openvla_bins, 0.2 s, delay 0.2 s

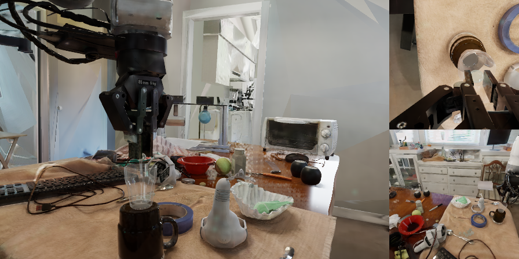R -82 31 387, -3 99 10, 52 -7 85, 16. Camera 262, 4 -99 -10

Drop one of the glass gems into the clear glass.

128 128 128 128 128 128 1
